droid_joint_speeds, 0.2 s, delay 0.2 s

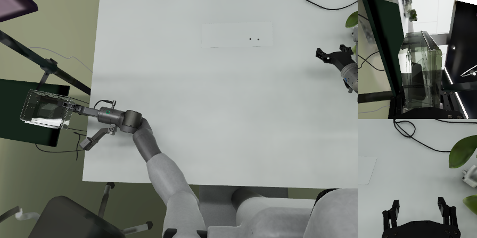R joints 8 9 -2 -85 5 40 7, 576 -242 109, 80 10 -59, 13 -99 1, 72. L joints -10 8 -36 -63 -103 -39 -22, 358 704 155, 22 98 2, 0 -2 100, 57. Camera 143 191 991, 20 11 -97, 2 -99 -11

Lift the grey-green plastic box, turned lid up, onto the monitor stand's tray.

[0.00, 0.00, 0.00, 0.00, 0.00, 0.00, 0.00, 0.00, 0.00, 0.00, 0.00, 0.00, 0.01, -0.01, 0.00, 0.78]
